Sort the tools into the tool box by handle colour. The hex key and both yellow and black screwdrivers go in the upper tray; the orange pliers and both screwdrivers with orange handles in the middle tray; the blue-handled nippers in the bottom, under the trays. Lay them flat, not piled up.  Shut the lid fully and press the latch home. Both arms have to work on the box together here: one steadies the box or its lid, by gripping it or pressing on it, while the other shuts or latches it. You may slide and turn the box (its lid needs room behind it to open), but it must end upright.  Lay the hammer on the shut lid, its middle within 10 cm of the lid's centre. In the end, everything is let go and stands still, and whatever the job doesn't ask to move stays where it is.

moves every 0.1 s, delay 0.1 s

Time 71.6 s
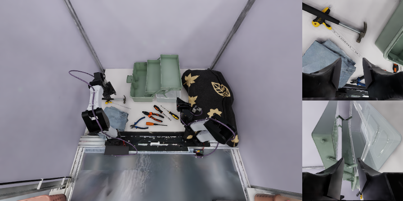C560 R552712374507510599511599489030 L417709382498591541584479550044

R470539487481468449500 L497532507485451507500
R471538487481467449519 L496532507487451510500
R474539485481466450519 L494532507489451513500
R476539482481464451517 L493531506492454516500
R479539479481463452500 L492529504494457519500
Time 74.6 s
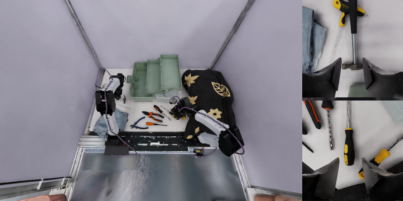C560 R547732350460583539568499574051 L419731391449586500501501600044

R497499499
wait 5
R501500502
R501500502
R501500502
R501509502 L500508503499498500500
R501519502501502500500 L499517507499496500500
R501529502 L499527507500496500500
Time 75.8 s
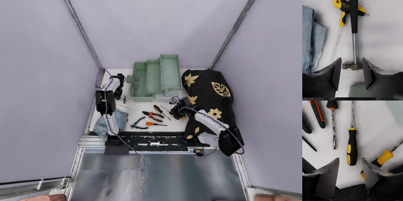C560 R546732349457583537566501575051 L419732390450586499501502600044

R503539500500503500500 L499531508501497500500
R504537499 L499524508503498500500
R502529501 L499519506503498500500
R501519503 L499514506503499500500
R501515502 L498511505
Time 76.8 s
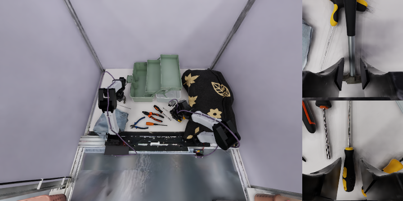C560 R545743351457581539567500574031 L419745393450587499499501600022

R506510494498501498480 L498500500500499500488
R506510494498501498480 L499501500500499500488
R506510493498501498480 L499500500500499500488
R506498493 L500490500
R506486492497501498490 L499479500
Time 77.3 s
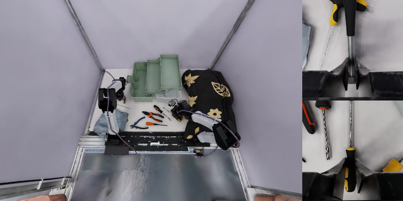C560 R545743351456581540567500574020 L419745393450587499499501600012

R501469485497496498490 L500464501500501499490
R495451480497491497490 L500450502499502499490
R484430480499490501490 L499449509499510497490
R477419477499490503490 L499453512497519496490
R480416478499496506490 L497459517496529494490
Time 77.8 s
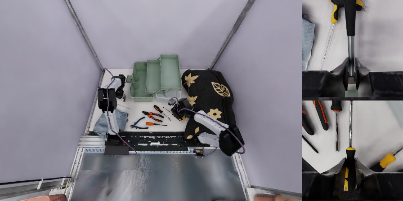C560 R542729348455581537563500578020 L420738394453588498501503600012

R484416480498502507490 L496460522496536493490
R489416490501507507490 L490458534501540493490
R491414499504510506490 L484459544506543493490
R497419515506516503490 L477465547508544495490
R503426529505522501490 L472470550510546497490
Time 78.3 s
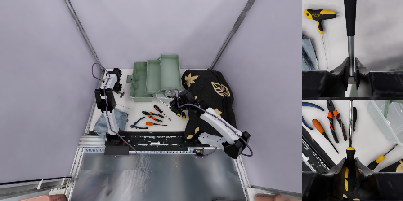C560 R534695346446573543563501577020 L418728403464593511538504592012

R511446547502531497490 L468478549510546500490
R517461558499537494490 L466483548511547502490
R523475569499543494490 L464489545511545504490
R527481575500545494490 L461493543511543505490
R528486576504545497490 L459493540513538506490
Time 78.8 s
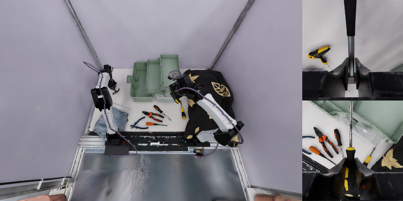C560 R534677367467573560586498550020 L406730413478594525575500566012

R528487576507543500490 L457491539514534507490
R526489571509539502490 L460487536516529507490
R523489567511536503490 L463483536517525507490
R518489558512531504490 L468488535517522507490
R515489551513527504490 L473494535517520507490
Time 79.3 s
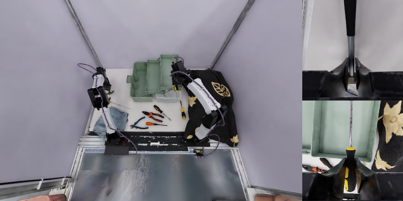C560 R542679395499573569600495506021 L392738417487594532592500540012

R512491542513523504490 L482495533516515506490
R511491537513520504490 L488495529514511505490
R509501527511515503490 L494494523513508504490
R507510519510511502490 L495493521512506504490
R506518512509508502490 L495492520511504504490
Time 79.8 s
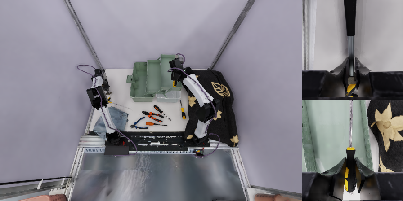C560 R544684407513568572599498485021 L387744420489592537596500528012

R506525507507506501490 L494490521511504504490
R505511506508505502490 L495491520510503503490
R505495505510504502490 L495493519510503503490
R504494503508503502490 L496491517509503503490
R505497502506503501490 L496491517509503503490
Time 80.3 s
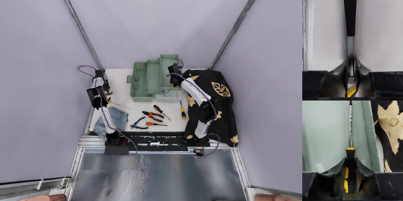C560 R544696409515567573598499481021 L387746421488591539596500528012

R505498501504503500490 L496491516509503503490
R505500501503503500490 L496492516509503502490
R505500500502502499490 L496491516509503502490
R505499499 L496491515508503502490
R506499498 L496491515508503502490
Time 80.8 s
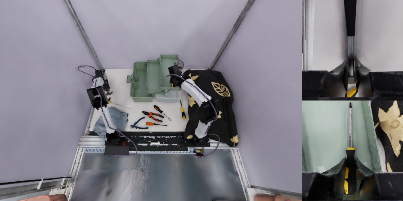C560 R544696410514564575598501481021 L387746422488591540596500528012

R506499497 L496492514508503502490
R506499497 L497492513507502502490
R506499497 L497492511506502502490
R506499497 L497492510506501502490
R506499497 L497492510505501502490
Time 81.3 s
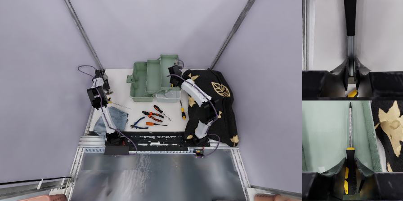C560 R544696410514564576598501481021 L387745423488590543597500526012

R506500497 L498492509505501501490
R505500497 L497492508504501501490
R504500497 L498492508504501501490
R503500498 L498492507504500501490
R502500498 L498493506503500501490
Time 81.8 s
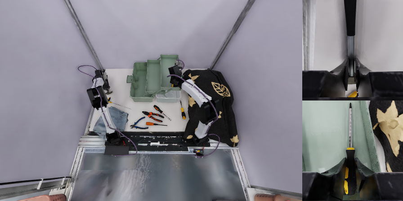C560 R545696410516563576598501479021 L387745424488589545597500525012

R502500498 L498493504
R501500498 L499494502
L499494501
L499495501
L499495501
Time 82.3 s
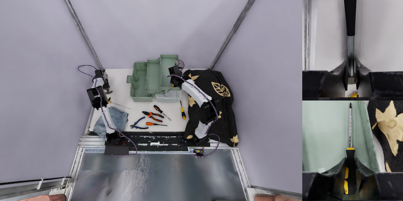C560 R546696410517563576598500479021 L386745425488588546597500525012

L499495501
L499495501
L499495501
L499495501
L499495501
L500495501
L499495501
R499499500500500501520 L499495501501500500518
R499499500500500501520 L499495501501500500518
R499499500500500501519 L500496500500500500517
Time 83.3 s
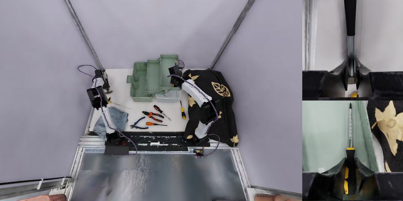C560 R546696409517564575598499479029 L386744426488588547597500525020

R497497504 L501500498
R496495505503500502500 L502502496
R496495506503500502500 L502503496
R496495505503500502500 L502503496
R496484505503500502500 L502491496
R496473505503500502500 L502479496
R497458504502500502500 L502460493500500499500
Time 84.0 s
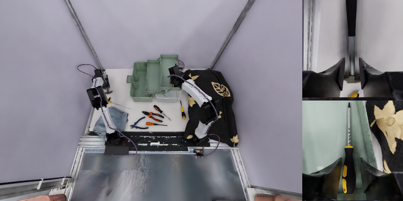C560 R546695409517564574598498479039 L386743426488588547597500525029

R498452502 L502444491
R488462499498495499500 L503432474503499498500
R477478496495491497500 L504426461503498497500
R452499494494482497500 L506429445503497497505
R429510493495475497500 L508438437502496496505
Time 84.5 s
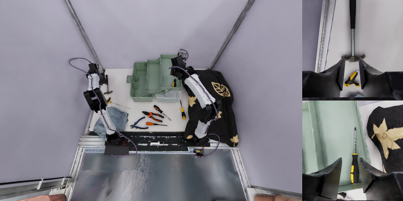C560 R543672412512557581598506481039 L386717421487584553597499526029

R411516492497470498500 L511450433501496496520
R406516492499468499500 L512457435501497496517
R406517494501469502500 L512461436502496497512
R407517494502471503500 L511461437504496498500
R408521492502472504490 L512460437507496500500
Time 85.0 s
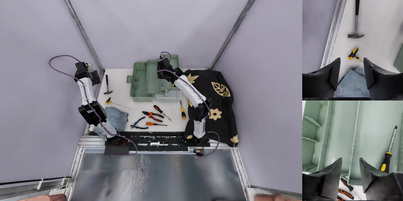C560 R514677408486559579599505514039 L387687397482576562595497531049

R406524490503472505490 L511459438509495501500
R408529485503473505492 L511464443510495503500
R409530482503474505500 L509468449510496504500
R411532478503474505500 L508479459508496504500
R412534475503475505500 L505485466506496504500
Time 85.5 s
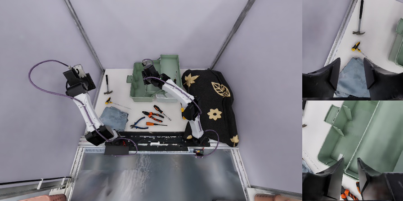C560 R483686402460557572590508543030 L392662371471559575593498538049

R414535472505476505500 L503494476503497503500
R416533470506477506500 L500499483502497502500
R418533467507477506500 L497509494
R419535465508478507500 L495517503496500498500
R423540464508479507500 L493521510494500497500
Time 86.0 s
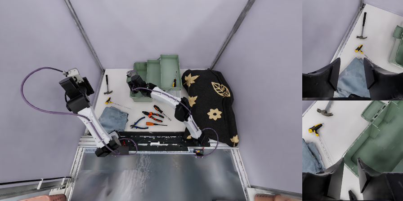C560 R454701391441554560575509566030 L395651359462546580591501542049

R426542464509479507500 L492523512494501496500
R434544469510480508500 L492522512494500496500
R441546475510480508500 L491522512494500496500
R452544486511480509500 L492518511495500497500
R461544493511479508500 L494511508497500498500
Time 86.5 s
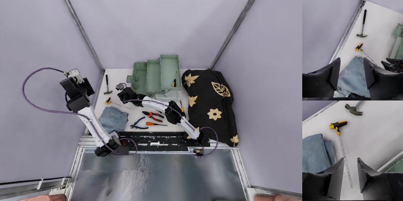C560 R431717379425546549557507582030 L394655360464550579591500542049

R471538497510480507500 L497502504
R477532498510481507500 L499494501
R486521499507486505500 L500493500
R491511500505490505500 L500494500
R494508498503494503500 L500494500
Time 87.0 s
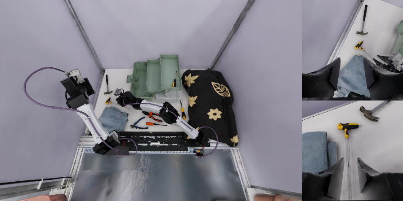C560 R423728379415536538542502591030 L393658361465553577591500542049

R495510496502495502500 L500495500
R496514494501496500500 L500495499
R497516494500496499500 L501496499
R498516495500497499500 L501497499
R499516496 L501497499
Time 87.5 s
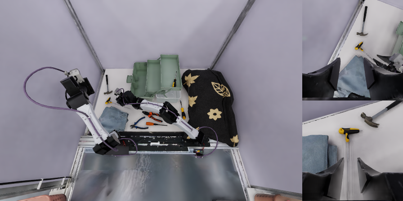C560 R422727379413532536538501592030 L393658361464552578591500542049

R500512497 L500498500
R500504499
R500497500
R499494501
R500494501
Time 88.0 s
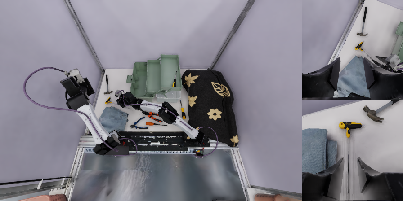C560 R422732378413534534537501593030 L393657361464552578591500542049

R500495500
R500495501
R500495500
R500495500
R500495500
R500495501
R500496501
R500495501
R500495500
R500496500
R500496500
R500496500
R500496501
R500496500
R497503497
R494510495500499500500
R494520495
R493530495
R493539495
R495550495
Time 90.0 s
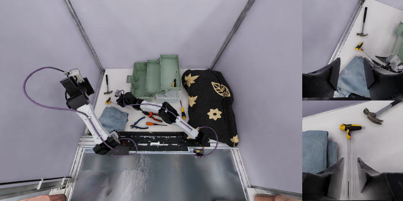C560 R421731378412532535537500593030 L393657361464551578591500542049

R497549496
R499540496
R499529496
R499521497
R499522496
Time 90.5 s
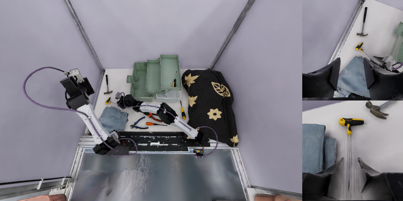C560 R421738378412532534536500593030 L393657361464551578591500542049

R499523496
R500523496
R501521496
R501512498
hold
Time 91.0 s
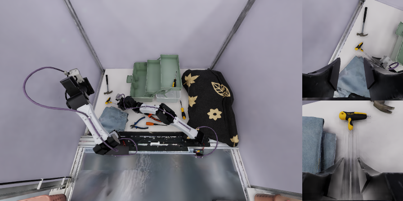C560 R420744377412534534536501593030 L393657361464551578591500542049

R501498501
R501499501
R501499501
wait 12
R501499501500500500470
R500499501500500500470
R500499500500499500481
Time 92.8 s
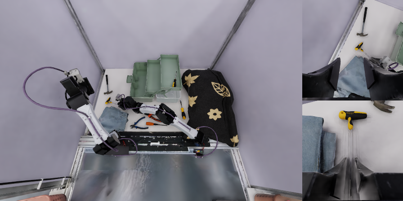C560 R420744377412533534536500593010 L393657361464551578591500542049

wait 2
R499499498
R500486498
R500473499
R500457499
R500442499
R498445499
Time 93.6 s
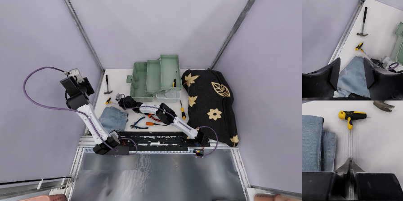C560 R421743377413536534536501593002 L393657361464551578591500542049

R495448501502500504499
R492453503503500507499
R492456504503500507498
R491455505504500508498
R490453505504500509498
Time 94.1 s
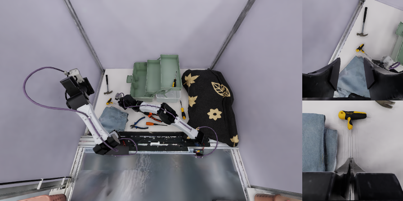C560 R423741376415542532536501593002 L393657361464551578591500542049

R490456505504500509498
R492463504504500508498
R495475502502500506498
R497491501501500503498
R499504501
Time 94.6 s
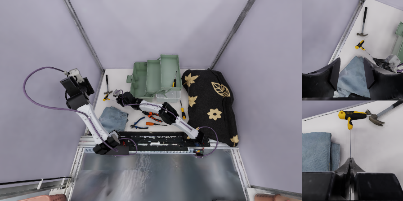C560 R421728377412534534536500593002 L393657361464551578591500542049

R500511499
R500512499
R500512499
R501512500
R501513500
